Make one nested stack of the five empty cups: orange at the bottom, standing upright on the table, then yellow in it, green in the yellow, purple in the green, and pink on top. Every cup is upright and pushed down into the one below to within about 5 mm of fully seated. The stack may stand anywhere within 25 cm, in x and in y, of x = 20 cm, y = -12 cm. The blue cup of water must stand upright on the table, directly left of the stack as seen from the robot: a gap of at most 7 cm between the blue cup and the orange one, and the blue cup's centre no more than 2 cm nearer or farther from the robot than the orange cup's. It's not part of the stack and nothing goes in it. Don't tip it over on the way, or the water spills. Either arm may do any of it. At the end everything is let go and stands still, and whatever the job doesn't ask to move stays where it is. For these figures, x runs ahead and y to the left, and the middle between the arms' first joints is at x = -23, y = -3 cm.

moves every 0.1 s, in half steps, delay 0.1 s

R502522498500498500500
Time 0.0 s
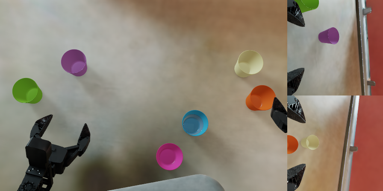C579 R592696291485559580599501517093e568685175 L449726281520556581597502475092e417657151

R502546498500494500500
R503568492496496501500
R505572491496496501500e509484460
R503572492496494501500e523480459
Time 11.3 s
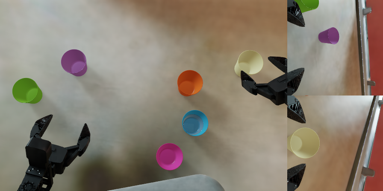C579 R584740324465562570589500545092e595679195 L449726281520556581597502475092e417657151

R491510511500500500488
R497504505500500500475
R496504503500500500480
R498502502500500500487
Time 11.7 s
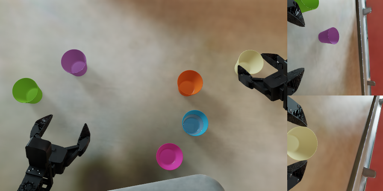C579 R582742327465562571590500544078e594680198 L449726281520556581597502475092e417657151

R498502500500500500488
R496484499500500500488
R494466497500500500488
R475442493
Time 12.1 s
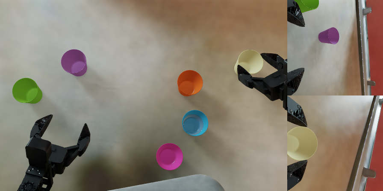C579 R582740326465562570590500544078e594680198 L449726281520556581597502475092e417657151

R460430487
R437430481502496500490
R431436479
R424442476
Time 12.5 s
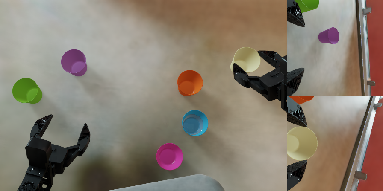C579 R574728324465562570589499545078e594680195 L449726281520556581597502475092e417657151

R420442477
R431450479500496502490
R443458484
R473476494e484508500
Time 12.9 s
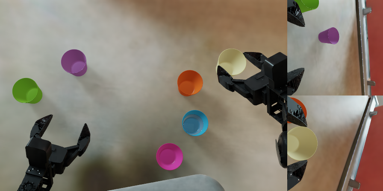C579 R560718319464562570589500546078e591681193 L449726281520556581597502475092e417657151

R486488500e486506498
hold
hold
hold
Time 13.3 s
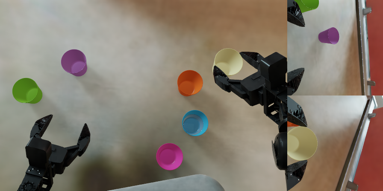C579 R558716319464562570589500546078e588683193 L449726281520556581597502475092e417657151

R477498491
R453496482
R434498475
R432498473500496500490
R431506471
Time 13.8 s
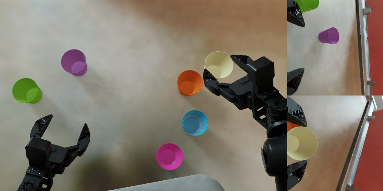C579 R547715315464562570588499547078e584684191 L449726281520556581597502475092e417657151

R432512473
R442534476
R451550481
R473562483
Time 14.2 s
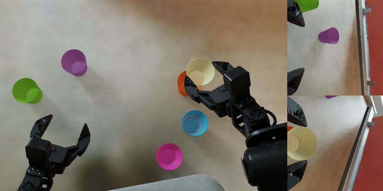C579 R537718312463561570588499547078e580685188 L449726281520556581597502475092e417657151

R486560488498498502490
R497550494
R501544494
R499532496498498498490
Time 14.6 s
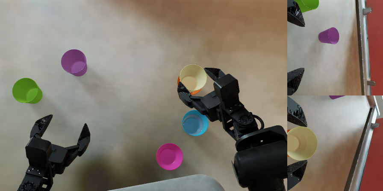C579 R535728310462561570588500548078e579685185 L449726281520556581597502475092e417657151

R501528496
R500524498
R500524498
R499524496e514496500
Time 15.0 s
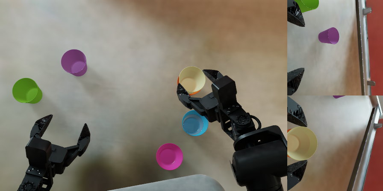C579 R535733310462561569587500549078e579685185 L449726281520556581597502475092e417657151

R501520496e514496500
R502516498
R500512500
R500514500
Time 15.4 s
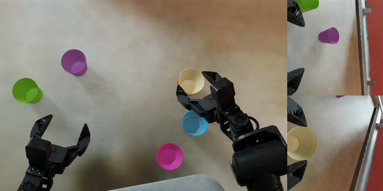C579 R535736310462562569587500549078e581685185 L449726281520556581597502475092e417657151

R500514500
R500510500
R500506500500498500515
R500506500500498500515
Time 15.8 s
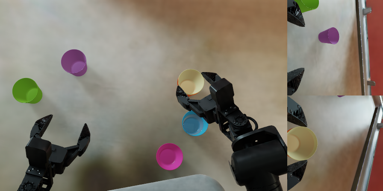C579 R535738310462562569587500549078e581685185 L449726281520556581597502475092e417657151

R502506500500500500512
R500504498500500500506
hold
R500504498
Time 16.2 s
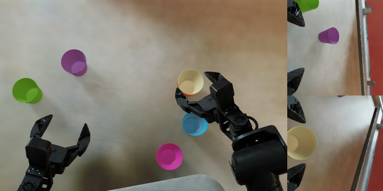C579 R535738310461561569587500549092e581685185 L449726281520556581597502475092e417657151

hold
hold
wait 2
R505474489 L479504509500502500500
R509448481 L460508516498506500500
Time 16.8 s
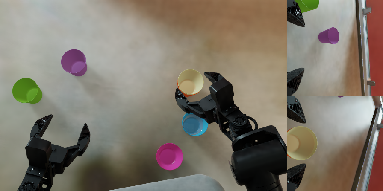C579 R535738309461562568587500549092e581684184 L449726281520556581597501475092e416657152

R513450464502496500500 L439512525498506502500e447502528
R515468445 L433512527498506502500e444500532
R515496431498496500500 L431512528499508504500
R511504432500494500500 L433510529501508504500
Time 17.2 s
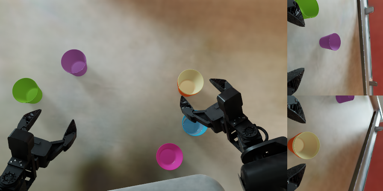C579 R537730301460561568586499551092e585681177 L439728285525557578595500470092e409657156

R514512429500494500500 L433510529500508502500
R514514427498494500500 L433512527498508502500
R513514436498494500500 L433510527498506502500
R511510446498494500500 L437510527498508502500
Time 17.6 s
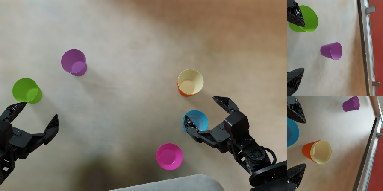C579 R539732288457561566584500555092e589674165 L427731290529558576593500464092e402658162

R508508456498494498500 L447510524498508502500
R507504465500494500500 L453508523498508502500
R504502473500494500500e503484479 L464504517498508500500
R507506475498494498500 L468502515500508502500
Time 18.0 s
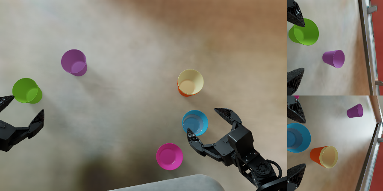C579 R540733280454561564581500559092e591669158 L418733294534560573591500458092e397658167

R505502481500494500500 L473504512500508502500
R506500483 L477504509498508500500
R507506481500496500500 L479502509498506500500
R503504479500494500500 L479502511498506502500
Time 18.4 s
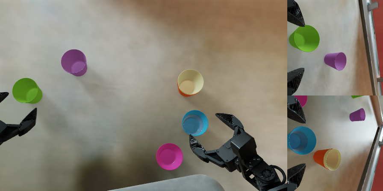C579 R541734276452561563579500561092e592666156 L413734295538560570588500453092e393658171

R504504487 L487502508
R505502491 L489500508500504500500
R505502489 L491500505
R504504487 L487500506500504500500
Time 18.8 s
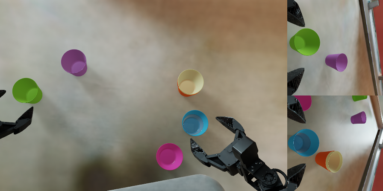C579 R542734273450561562578500563092e593664154 L411734296540561568586500450092e391658174

R503502494 L489500506
L485500508
L487500508
L491500505
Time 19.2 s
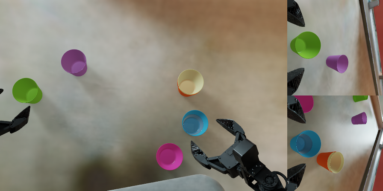C579 R542735272450561561578500563092e593663153 L409735297541561567586500448092e390657175

L496500503
hold
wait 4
R490516514
R479530525
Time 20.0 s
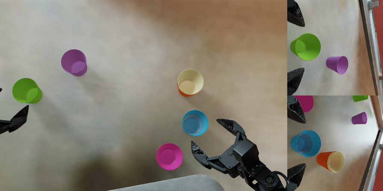C579 R542735272450561561577500563092e593664154 L408735298541561568586500448092e390658176

R472538532
R472536532
R481524523500500500488
R489512512500500500488
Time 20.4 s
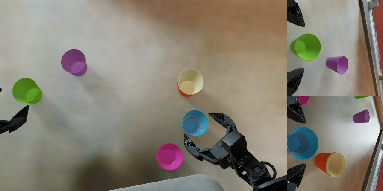C579 R537741278450562561577499563091e591670160 L408735298541561568586500448092e390658176

R497504505500500500475
R498504502500500500480
R498502500500500500487
R498502500498500500487
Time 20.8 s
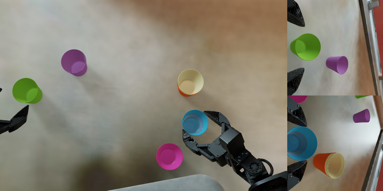C579 R537742279450561561577499564079e591671161 L408735298541561568586500448092e390658176

R494486503498500500487
R491470505
R473454526502496502490
R461448542502492502490
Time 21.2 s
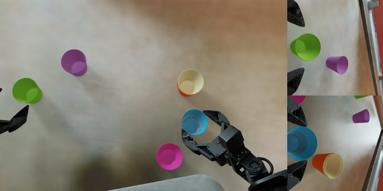C579 R535740280450563560577500564079e591672163 L408735298541561568586500448092e390658176

R458448546504492501490
R461452542504492501490
R475472524
R488484514
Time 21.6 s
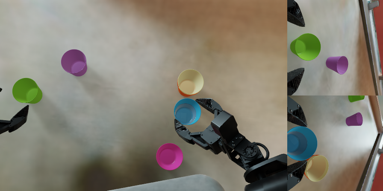C579 R529732287448562558574500567079e591676170 L408735298541561568586500448092e390658176

R496496503
R496498501
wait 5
R500478500500496500490 L508514515
R500456500500492500490 L517530532
R499440506502492500490 L523538537
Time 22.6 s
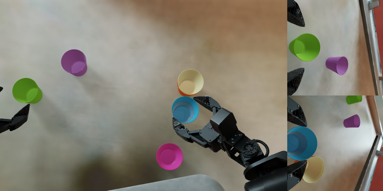C579 R528729287445562556572501569079e591676172 L409736300541561568586500449092e390659178

R497440508502494500490 L523538537
R492442513502492500490 L515524524498502500487
R490444517504492499490 L508512511500502500487
R485448524504492499490 L503506504500500500474
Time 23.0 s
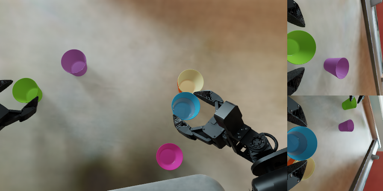C579 R526718288442562553569501573079e594676177 L412742306541561567585500448087e391664184

R477454525502492498490 L502506500498500500480
R465464537502490498490 L502502500500500500487
R454470547502488500490 L502502498500500500488
R453484551502486502490 L504482497500500500488
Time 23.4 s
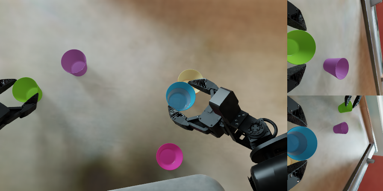C579 R521710294440562550564500577079e594679189 L413742306542561567585500448077e390664185

R453492551502486500490 L506462497498500502488
R454504549500488500490 L523442503500506502490
R455504551500488500490 L539438503502510500490
R460522546500486500490 L551444501502512500490
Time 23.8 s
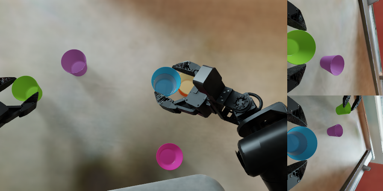C579 R511709303435562544556500583079e592681204 L416735306543562566584499446077e389661184

R463534541502486500490 L555450501500514500490
R479556525500488498490 L557452502500514500490
R488564514500488498490 L557454502502514502490
R497570505498488498490 L559454502502514500490
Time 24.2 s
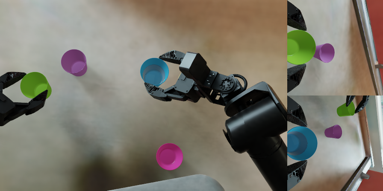C579 R504717310430561539548499588079e590680213 L426726306548562562579499439077e386659185

R502572498498488498490 L561454504502514500490
R506564497498490498490e494502501 L555458504502512500490
R508556497498490498490e492504503 L549464503502512500490
R502540500500490498490 L538472501500510500490
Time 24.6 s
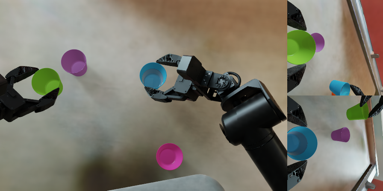C579 R504729310428561532540500592079e589680214 L437718306554562558574499432077e384657188

R504536499500490498490 L532476500500510500490
R502524500500490500490 L520486501
R502524500500490498490 L508494501
R502520500
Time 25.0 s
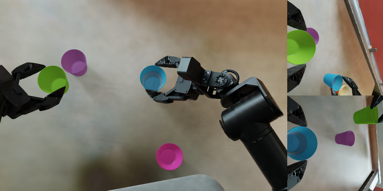C579 R504735310426561526533500594079e589680216 L442714306556562555570500429077e382657191

R502520502
R500520500
R500518500
R500512500
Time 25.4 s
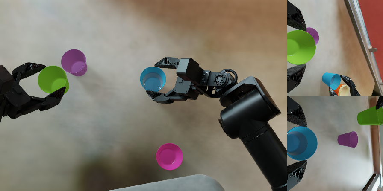C579 R504739310425562525531499595079e588680217 L442714306556562555570499429077e382657191

R502512500
R502512500
R502514500
R500510500
